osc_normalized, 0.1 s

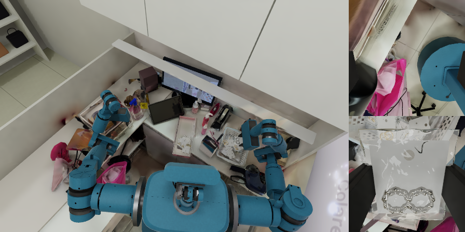R 391 -321 288, 17 7 -98, -98 -5 -18, 47. L 470 405 230, 4 -3 -100, -2 -100 3, 72. Camera -110 48 1288, 53 2 -85, 8 -100 2

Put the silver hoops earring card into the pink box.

[0.015, 0.047, -0.007, 0.015, 0.009, 0.011, -0.22, 0.000, 0.000, 0.000, 0.000, 0.000, 0.000, -1.00]
